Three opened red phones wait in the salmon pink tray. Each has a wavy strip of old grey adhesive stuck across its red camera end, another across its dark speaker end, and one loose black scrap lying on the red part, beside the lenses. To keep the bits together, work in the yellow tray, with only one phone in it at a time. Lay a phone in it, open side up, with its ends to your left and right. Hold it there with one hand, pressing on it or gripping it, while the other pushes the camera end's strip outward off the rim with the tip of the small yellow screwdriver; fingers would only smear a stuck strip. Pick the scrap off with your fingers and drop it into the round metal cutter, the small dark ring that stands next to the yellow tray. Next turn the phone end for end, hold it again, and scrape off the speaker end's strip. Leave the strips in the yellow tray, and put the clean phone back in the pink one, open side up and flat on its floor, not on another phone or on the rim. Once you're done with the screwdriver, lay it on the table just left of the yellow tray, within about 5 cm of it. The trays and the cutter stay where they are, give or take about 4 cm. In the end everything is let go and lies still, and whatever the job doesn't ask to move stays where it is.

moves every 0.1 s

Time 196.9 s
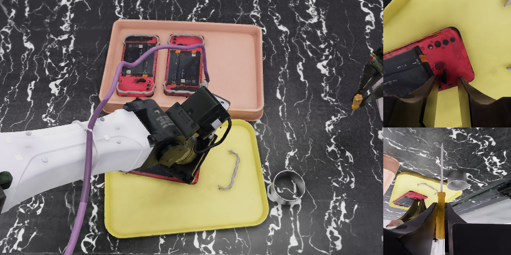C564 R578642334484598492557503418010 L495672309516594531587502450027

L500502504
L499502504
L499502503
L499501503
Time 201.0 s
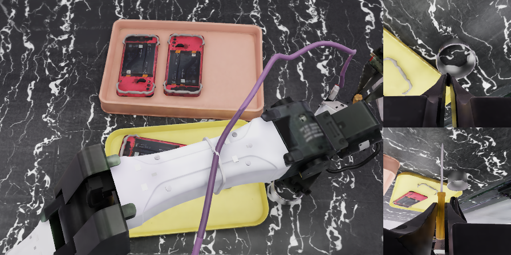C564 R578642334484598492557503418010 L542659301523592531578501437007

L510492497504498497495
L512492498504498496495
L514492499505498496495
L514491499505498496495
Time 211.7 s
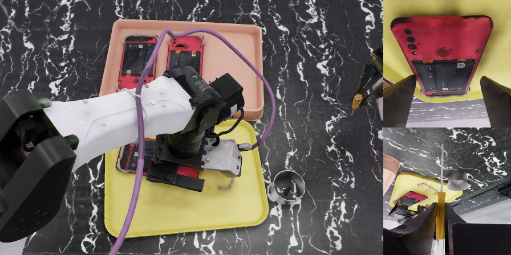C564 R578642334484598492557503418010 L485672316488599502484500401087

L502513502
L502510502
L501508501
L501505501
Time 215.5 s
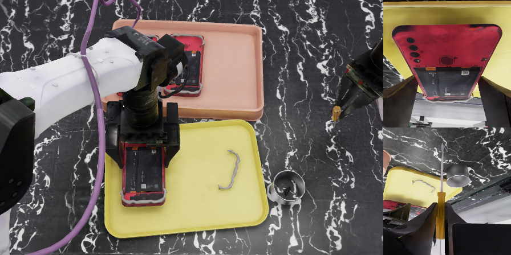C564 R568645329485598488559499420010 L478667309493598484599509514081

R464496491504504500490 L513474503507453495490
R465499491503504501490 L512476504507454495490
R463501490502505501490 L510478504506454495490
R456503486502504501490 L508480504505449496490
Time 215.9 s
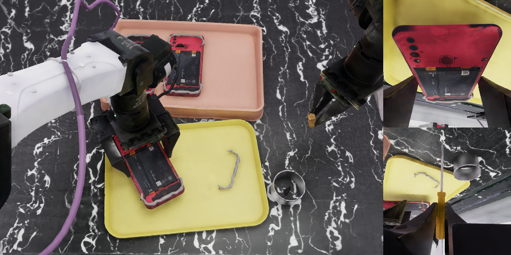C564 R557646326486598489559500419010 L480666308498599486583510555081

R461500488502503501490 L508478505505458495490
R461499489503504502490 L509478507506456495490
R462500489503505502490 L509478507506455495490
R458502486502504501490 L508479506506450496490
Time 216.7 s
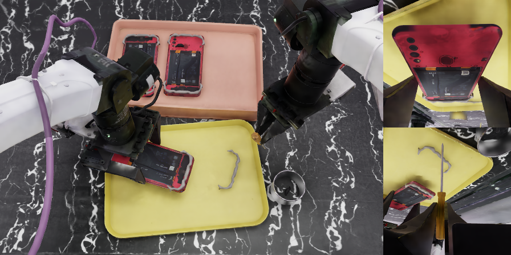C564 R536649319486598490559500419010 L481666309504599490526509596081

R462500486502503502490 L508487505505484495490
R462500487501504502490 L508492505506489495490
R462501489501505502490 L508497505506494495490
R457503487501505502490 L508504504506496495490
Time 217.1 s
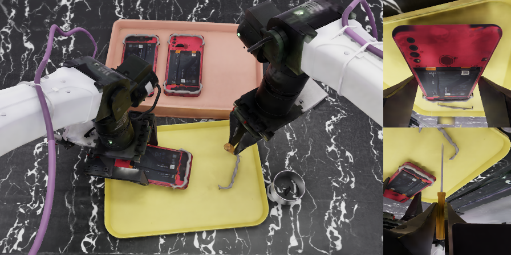C564 R523649314486598490560501420010 L481671310504599490513509599081

R463503489501504502490 L509501505506498495490
R465504494500504502490 L509500505506499495490
R469506500499505501490 L509500505505500496490
R469506502500504501490 L508503504504500497490
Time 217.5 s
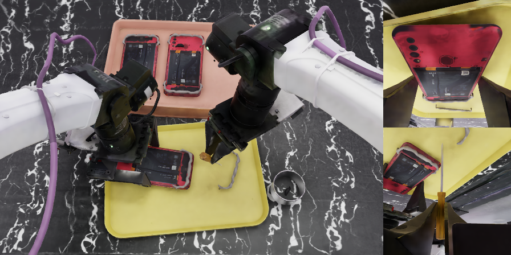C564 R513651311486598490559500419010 L482673310508599492512507599081

R469504502501503501490 L506504503504500497490
R474502502501502502490 L505504502503500499490
R479500504501503502490 L503503500
R482501504501503502490 L502503499
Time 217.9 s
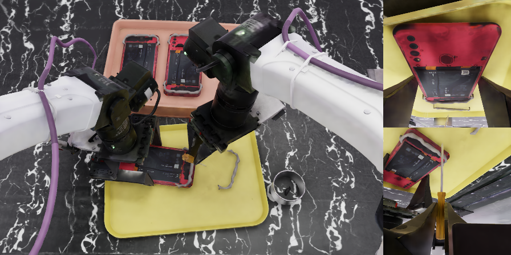C564 R507652311485598490558501419010 L483674311510599494512505599081

R484501503 L502504499
R484500502 L502505499
R483500502 L501505499
R483500503 L501506498
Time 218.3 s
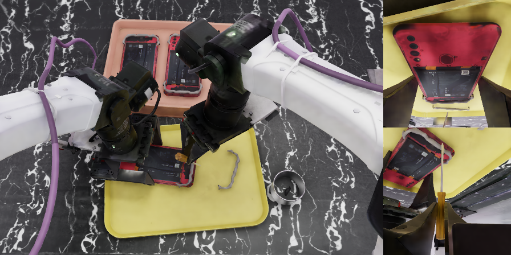C564 R504653312485598491558501418010 L484674311510599495512504599081

R486500502 L501506498
R490500502 L500506498
R493499501 L500506497
R494499501 L500506497
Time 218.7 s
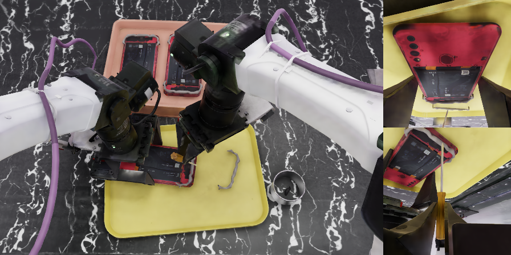C564 R503653312485598491558501418010 L484674311510599495512504599081

R494498501 L500506497
R494498501 L500506497
R494498501 L500506497
R495499500 L500506498
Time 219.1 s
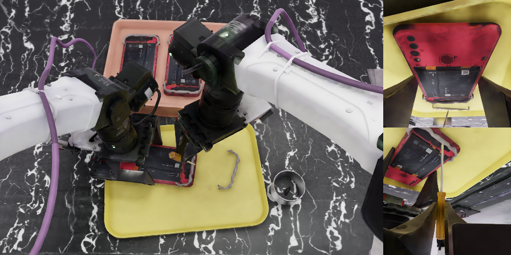C564 R502653312485598491557502418010 L484674311510599495512504599081

R497500500 L500506497
L500506498
L500506497
L500506497
L500506497
L500506497
R495505501 L500504499500500500490
R489509501 L500503500
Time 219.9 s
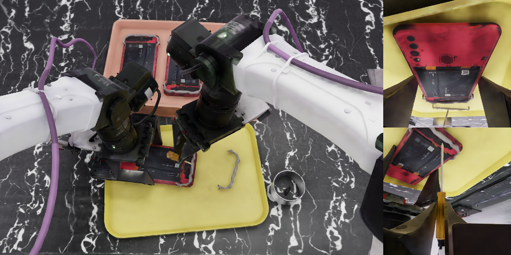C564 R501654312484598491557502418010 L484674311510599495512504599081

R489509502 L500503501
R491507502 L501503499
R495503502 L501503500
R498500502 L501503500
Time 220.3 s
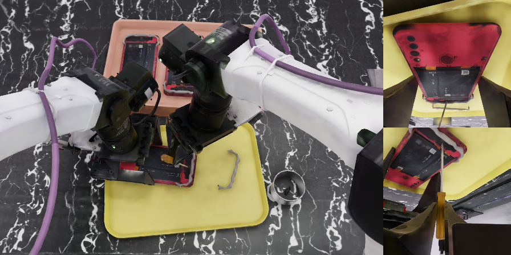C564 R498656313484598491557502418010 L484674311510599495512504599081

L501503499
R503500500 L501503499
R507500499 L501503500
R510501498 L501503500
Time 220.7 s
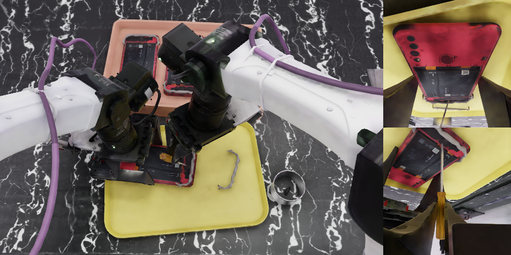C564 R498656313483598492557503418010 L484674311510599495512504599081

R513501497 L501503500
R512500497 L501503499
R514500496 L501503499
R515500496 L501503499
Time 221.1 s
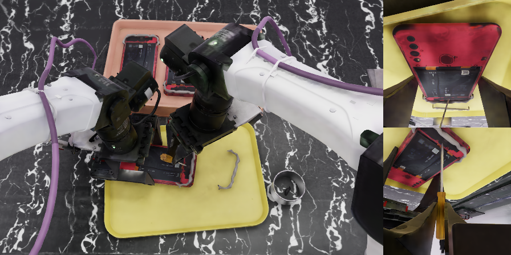C564 R498657313482598492556504418010 L484674311510599495512504599081

R517500495 L501504500
R517500495 L501503500
R516500495500498497490 L501503500
R515500495500498497490 L501503499
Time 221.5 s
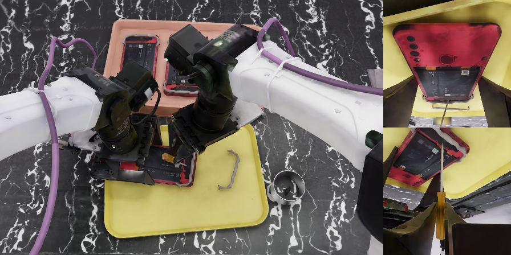C564 R499657313480598492556504417010 L484674311510599495512504599081

R515500495500498497490 L501503500
R515500495499498497490 L501503500
R515500495500498497490 L501503500
R513500496500499497490 L501503500
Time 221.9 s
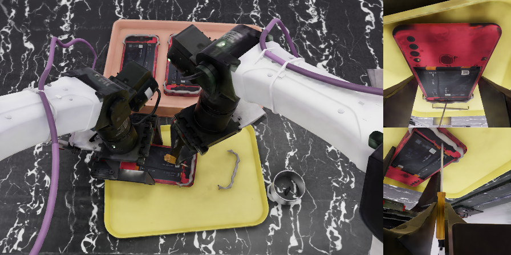C564 R500657312480598491557504418010 L484674312511599495512504599081

R511500497500499496490 L500503499
R508500499500500497490 L500503498
R504500500 L500503498
R503500500 L499503498
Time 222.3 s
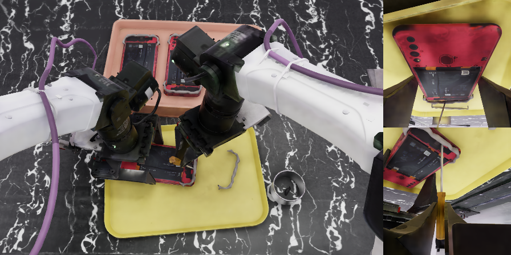C564 R502657312482598491557503418010 L484674312511599495512503599081

R502500500 L499503498
L499503498
L499503498
L499503498
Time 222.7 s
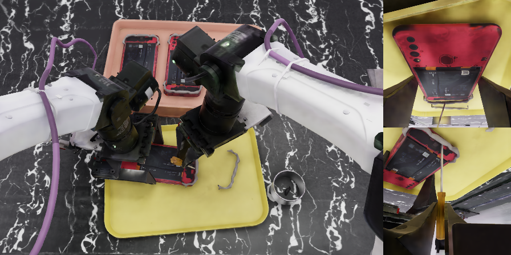C564 R502657312483598491557502418010 L484674312511599495512503599081

L498503498
R497499501 L498503498
R495498502 L498503498
R495498501 L499503497
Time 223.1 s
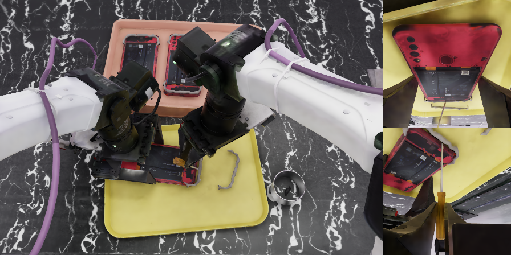C564 R504657311485598491557501418010 L484674312511599495512503599081

R498498503 L499503498
R500498504 L499503499500500500490
R503498505 L499503500
R503498504 L500503500
R503499502 L499503499
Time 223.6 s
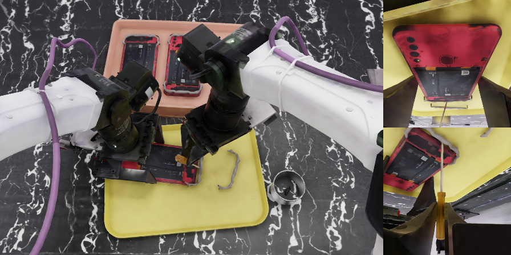C564 R504657312484598490556501417010 L485674312512599496512503599081

R502499501 L499503499
L499503499
L499503499
L499503499
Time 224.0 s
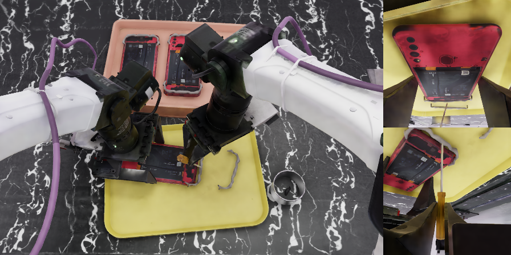C564 R505657312484598491556501417010 L485674312512599496512503599081

L499503499
L499503499
R498500501 L499503499
R498499501 L499503499
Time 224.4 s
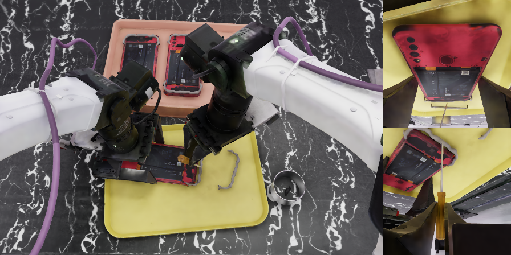C564 R505657312484598490557501418010 L485674312512599496512503599081

L499503499
L499503499
L499503499
L499503499
L499503499
L499503499
R498498502 L499503500
R496496503 L500503500500499500490
R495497503 L500503501
R494497503 L500503501
R495500503 L500503500
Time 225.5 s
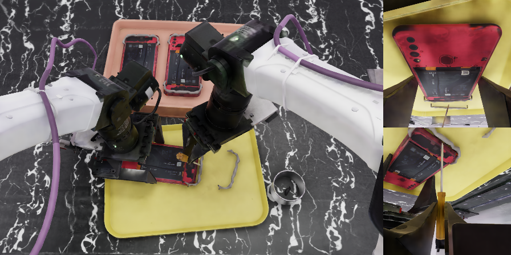C564 R505656313483598491557503418010 L485674312512599496512503599081

R496502503 L500503500
R496503503 L500503500
R497503503 L500503500
R497503503 L500503500
R497503502 L500503500
R497503502 L500503500
R498503502 L500503500
R499504501 L500503500
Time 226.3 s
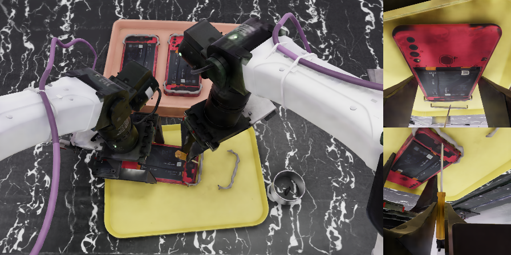C564 R504656314483598492557503418010 L485674312512599496512503599081

R500503499 L500503500
L500503500
L500503500
L500503500
L500503500
L500503500
R500501498 L500503501
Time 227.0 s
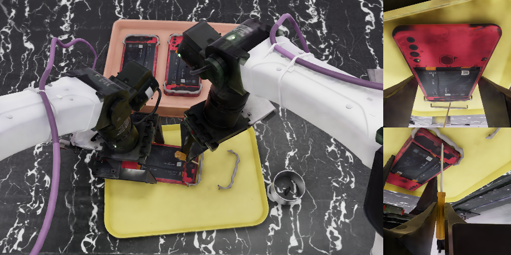C564 R504656314483598491557503418010 L485674312512599496512503599081

R500502497 L500503501
R501503497 L500503500
R501505496 L500503501
R502506496 L500503501
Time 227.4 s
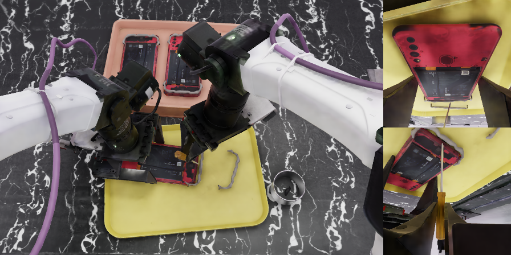C564 R504657314483598491556502417010 L485674312512599496512503599081

R503507495 L500503501
R503507495 L500503501
R504506496 L500503500
R506504496 L500503500
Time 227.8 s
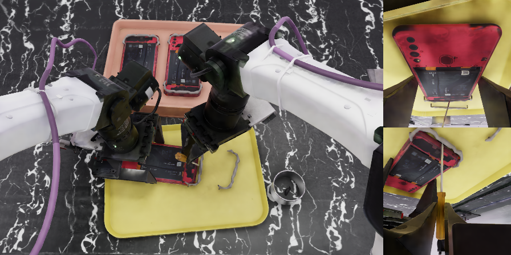C564 R504658314483598491556502417010 L485674312512599496512503599081

R510504495 L500503501
R515503495 L500502501
R520501495 L500500501
R525501493
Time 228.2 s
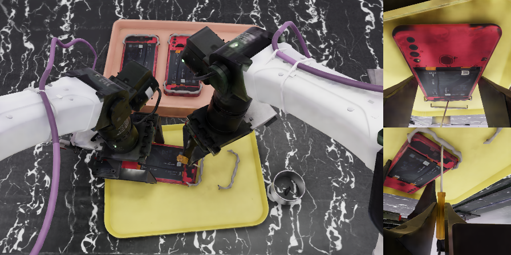C564 R506659313482598491556503417010 L485674312512599496512503599081

R530501493
R532501493 L500498498500507501490
R531500494501497499490 L500496495500514503490
R531500494501496499490 L500496493500522503490
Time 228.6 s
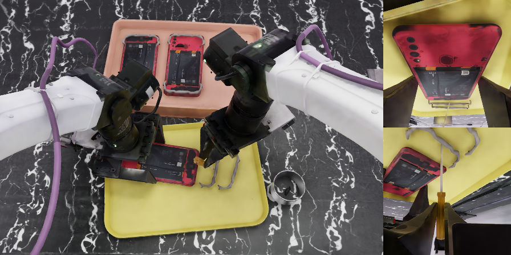C564 R513659312482598490555502416010 L485674312512599496516502599081

R531500494502496499490 L500496491500528502490
R525500494502496499490 L498497487500532502490
R519500493501496499490 L497497485500534502490
R514488495501496499490 L495498483500536503490
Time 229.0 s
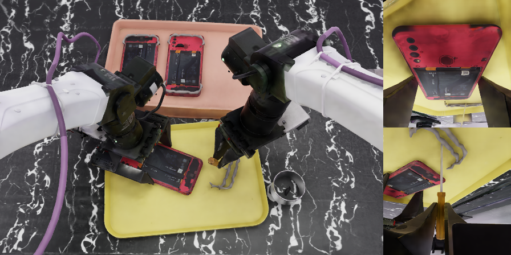C564 R518659312482598491555502417010 L486674311512599494539501592081

R513477496501497499490 L495498482500536504490
R525472501501497499490 L494499482499534504490
R535470508502498500490 L492499482499532505490
R542475510502497500490 L491500483499528505490
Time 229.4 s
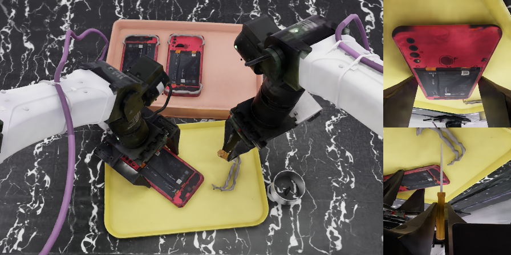C564 R522654313482598491555502416010 L486674309511599493560499580081

R546482509501497499490 L490501484499524506490
R546486508501495499490 L490503486499520506490
R547486509501494499490 L490504487499517506490
R536488505501494500490 L489505488499513506490
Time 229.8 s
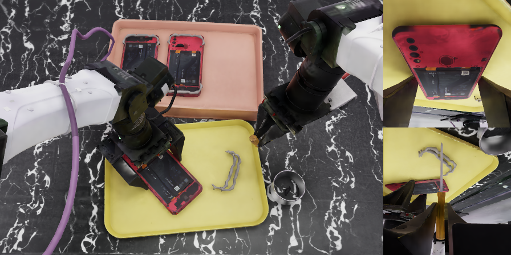C564 R535650318482598491552502415010 L486674307511599492572498569081

R536488506501494500490 L488505489498510506490
R537491505500494500490 L488505490498507506490
R543490508500494499490 L488505491498506506490
R536494506500495499490 L488505491498506507490
